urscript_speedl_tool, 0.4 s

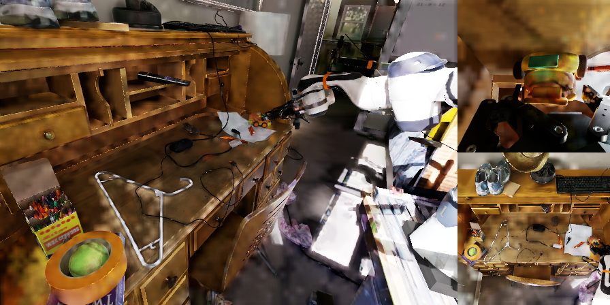R 210 399 1136, -82 48 31, -36 -1 -93, 84. Camera 445, 3 48 88, 100 -7 0

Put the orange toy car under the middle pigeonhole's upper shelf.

speedl(in_tool([0.000, 0.001, 0.001, 0.00, 0.00, 0.01]), a=5)
rq_move(132)
